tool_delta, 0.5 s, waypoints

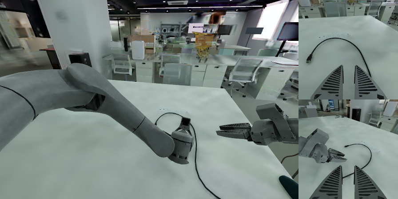R 332 394 405, -58 57 58, 71 -1 71, 35. L 199 521 500, 30 62 73, 93 0 -38, 35. Base. Camera 606, 0 50 87, 100 -1 0

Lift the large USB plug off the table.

R500500501500500500501 L501500500500500499502 B508502527
